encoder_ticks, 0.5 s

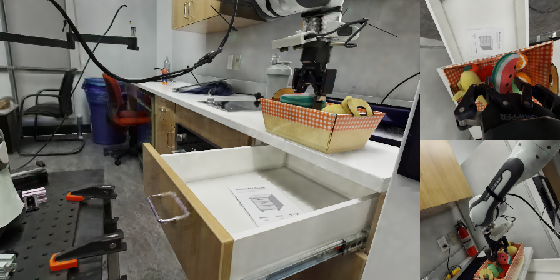R joints 7 36 -4 -81 2 117 11, 719 51 93, 0 -1 -100, 14 99 -1, 74. Camera 214 -472 177, 38 88 -28, 92 -38 6
2132,2454,1999,1132,2072,3375,2173,74

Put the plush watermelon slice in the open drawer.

2130,2446,2001,1124,2075,3375,2171,74
